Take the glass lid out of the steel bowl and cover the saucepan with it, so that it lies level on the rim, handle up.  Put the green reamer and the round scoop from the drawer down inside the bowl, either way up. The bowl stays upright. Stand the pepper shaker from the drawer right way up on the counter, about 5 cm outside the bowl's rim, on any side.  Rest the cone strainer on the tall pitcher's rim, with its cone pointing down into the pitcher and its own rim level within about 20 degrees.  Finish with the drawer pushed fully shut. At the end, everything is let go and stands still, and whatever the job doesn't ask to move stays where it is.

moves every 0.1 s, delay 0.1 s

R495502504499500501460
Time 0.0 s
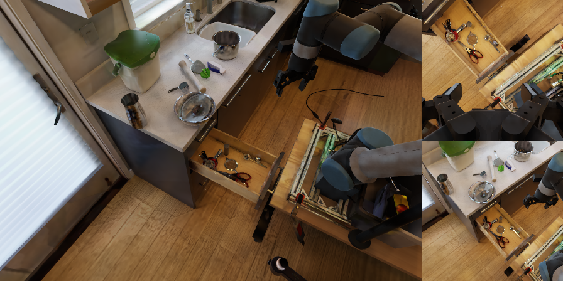C554 R569644408500600498595501532085

R491504508498501503460
R478509519496501507460
R469512526494501510460
R457518537492501514474
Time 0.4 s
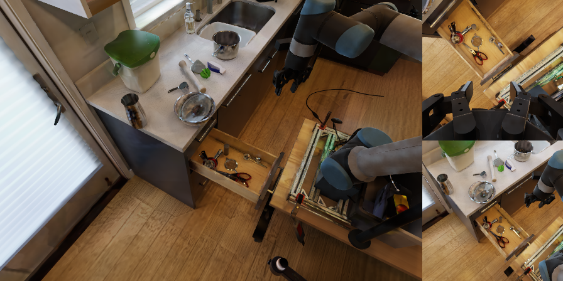C554 R565646413494600495595507531048

R451520542492500516487
R447522546492500518500
R447522545493498518500
R447522546493498519500
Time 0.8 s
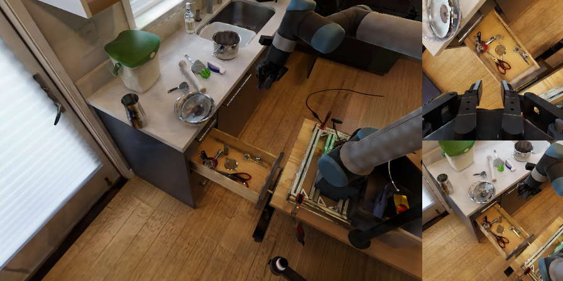C554 R547652427474596486591529529028

R447522546494497519500
R446523545494497519500
R447525543495497519500
R447529538496496518500
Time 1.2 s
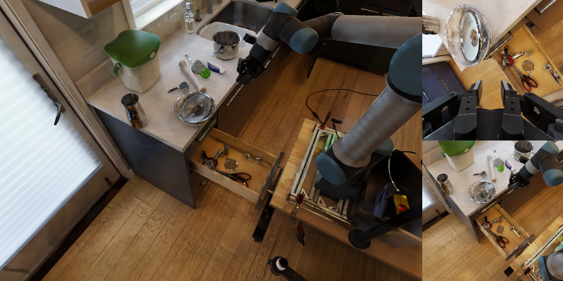C554 R527660444453586478580552530028

R448533534497496516500
R456537520498497511500
R463540508498499507500
R475536496
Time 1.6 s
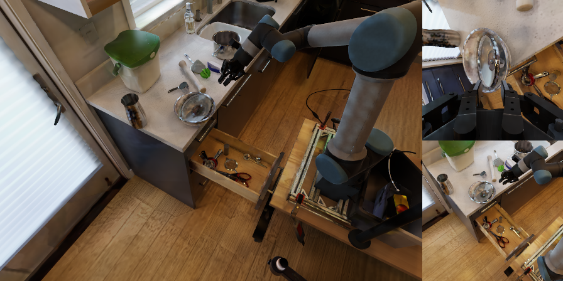C554 R510671454439575473568566531028

R480533493
R489522493
R493517494
R498509496
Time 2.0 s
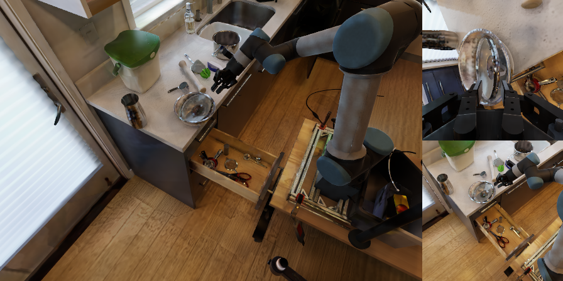C554 R503680453438573473567568530028

R500507497
R501504498
R501504498
R501502498
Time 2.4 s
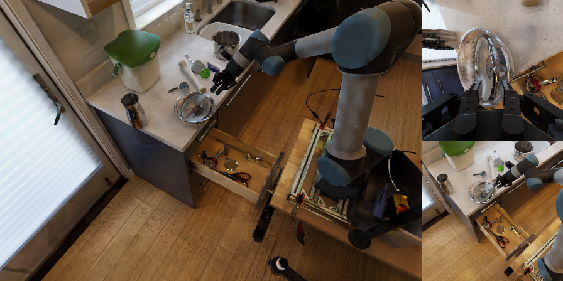C554 R502682453438573473567568530028

R500501499
R500501499
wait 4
R496504499
R492508497500502500500
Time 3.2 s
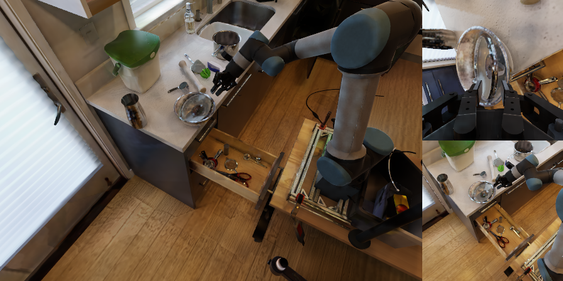C554 R503683452438574472567568530028

R487514496
R484516495500503500500
R486516495
R489512496
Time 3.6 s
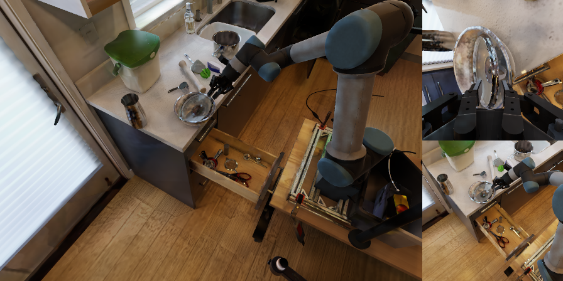C554 R498687451437574474568568528028

R493509497
R493508497
R496504499
R498501500
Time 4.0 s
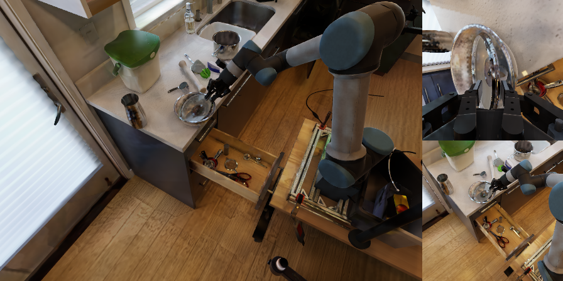C554 R495691449437574474568568528028

hold
hold
hold
R500499501500500500472
R500500501500500500472
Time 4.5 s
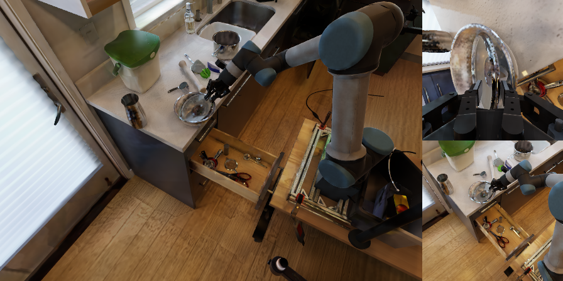C554 R495691449437574474568568528027

R500500501500500500474
R500500500500500500487
R500500500500500500487
R500500500500500500487
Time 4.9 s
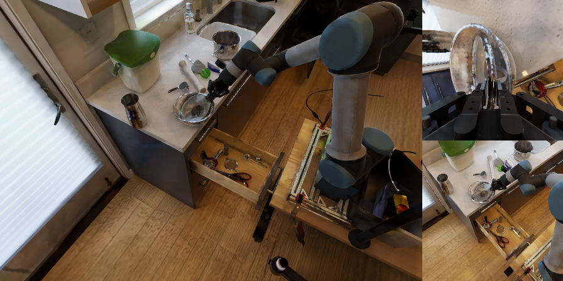C554 R495691449437574474568568528013

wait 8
R501493501
R503487501
R505470502499501500490
R506459503498502500490
R506442504495503501490
